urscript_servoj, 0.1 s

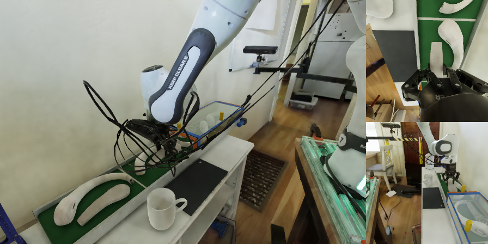R joints 28 45 -23 -109 14 151 107, 614 27 96, 0 -16 -99, 96 -29 5, 44. Camera 318 571 514, 33 -85 -42, -93 -36 0
servoj([0.4807, 0.7876, -0.3966, -1.9093, 0.2408, 2.6275, 1.8647])
rq_move(128)

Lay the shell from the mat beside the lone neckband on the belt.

servoj([0.4913, 0.8243, -0.4071, -1.8589, 0.2343, 2.5725, 1.9093])
rq_move(244)
